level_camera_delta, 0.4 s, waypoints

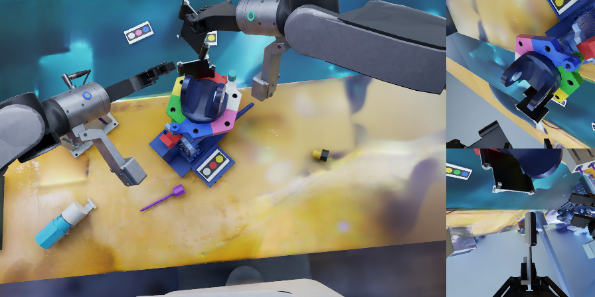R -87 543 384, -72 55 43, -67 -36 -65, 3. L -155 598 303, 54 58 61, -75 66 4, 50. Camera 854, -6 97 25, 100 6 0

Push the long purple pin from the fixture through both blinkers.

R573582466508495472497 L517528455493536525501
